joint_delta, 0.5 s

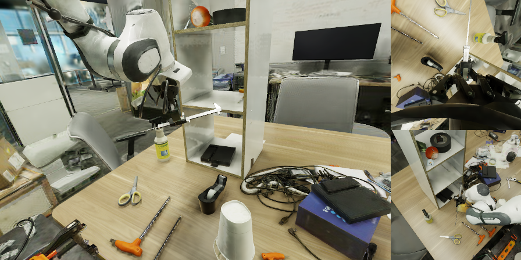R joints -4 11 13 -134 7 167 47, 605 98 321, 35 11 -93, 65 68 33, 30. Camera 118 -332 563, 74 54 -41, 56 -83 -7

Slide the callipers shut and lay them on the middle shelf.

R559527431606487484776470
